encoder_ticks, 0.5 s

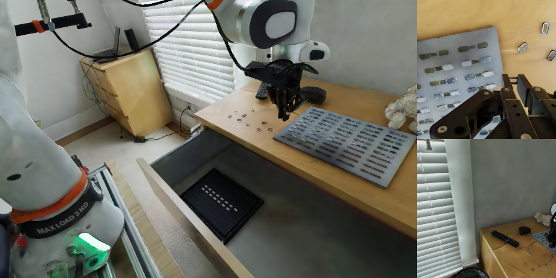R joints -1 25 -7 -118 5 143 -6, 586 -80 49, 1 0 -100, 12 99 1, 14. Camera 121 -403 407, 40 69 -60, 79 -60 -16
2040,2327,1966,700,2109,3679,1983,14

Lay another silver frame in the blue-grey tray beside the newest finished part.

1960,2376,1963,791,2110,3630,1850,4
